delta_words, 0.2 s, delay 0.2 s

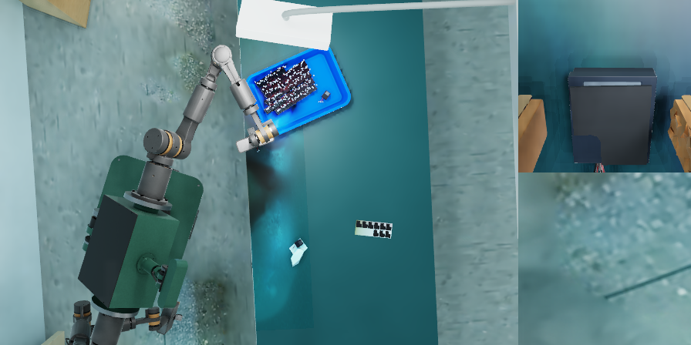R -459 2392 -765, 15 99 -5, -31 0 -95, 72. L -45 1952 70, -1 100 1, 94 0 34, 35. Base. Camera 1976, -2 100 -3, 100 2 0

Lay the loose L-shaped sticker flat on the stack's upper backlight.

R right 0 L left 1 up 42 tipaway 0 open 5 B500500500
